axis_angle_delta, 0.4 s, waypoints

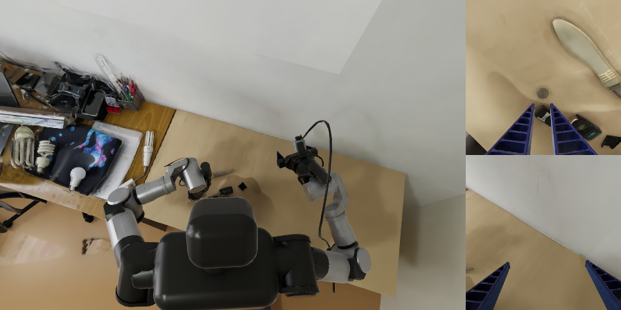R 440 -312 197, 79 22 -58, 27 -96 0, 103. L 304 76 38, 0 0 -100, 77 -64 0, 24. Camera 14 -45 1299, 35 -2 -94, -6 -100 0

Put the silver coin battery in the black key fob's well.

left position: 0.2 0.1 -1.1; rotation: 0.03 0.02 1.00 12.2; gripper: 3.2
